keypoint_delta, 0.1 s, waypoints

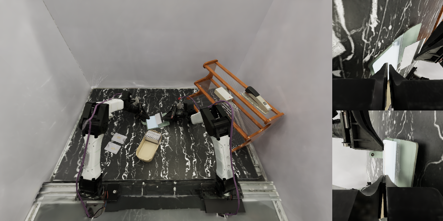R -11 771 540, -91 30 28, 34 93 10, 1. L -118 789 560, 76 63 18, 61 -78 14, 0. Camera 812, 1 79 62, 100 -1 0

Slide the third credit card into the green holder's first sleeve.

R499503499502505501499496500 L500500500
